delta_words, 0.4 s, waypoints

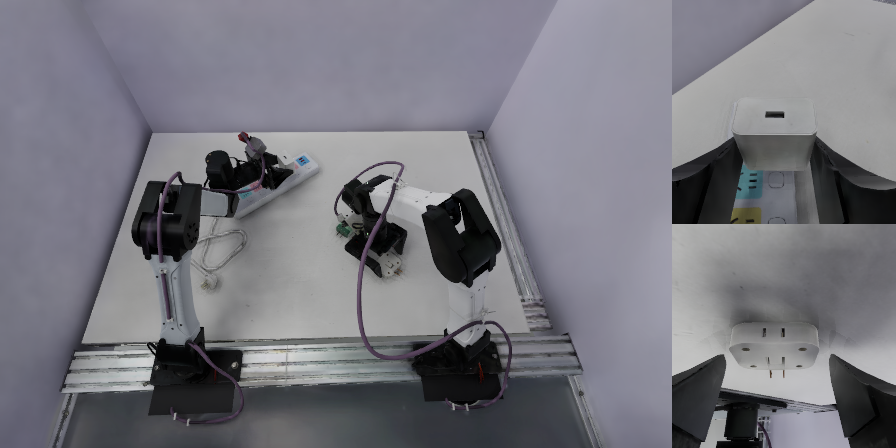R 150 833 378, 14 98 -13, 67 0 74, 87. L -140 758 645, 82 2 58, 58 0 -82, 54. Camera 857, 1 86 51, 100 -2 0

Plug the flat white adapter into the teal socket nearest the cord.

R right 4 down 9 near 6 tipnear 1 tipright 1 L left 11 down 16 away 6 ccw 2 close 41
